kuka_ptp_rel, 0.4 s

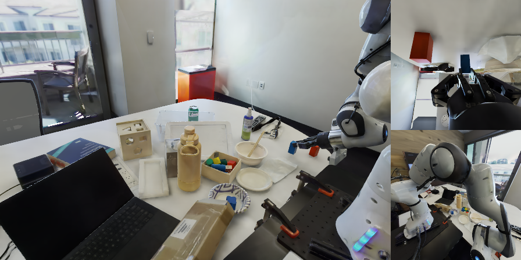R joints -63 53 -2 -113 108 127 -163, 377 -463 79, 83 -3 -55, 4 100 1, 30. Camera 29 524 632, 65 -59 -47, -66 -75 3

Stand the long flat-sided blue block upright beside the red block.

PTP_REL {A1 0.37, A2 0.16, A3 -0.30, A4 0.14, A5 0.17, A6 -0.18, A7 0.05}
GRIP(0.0)
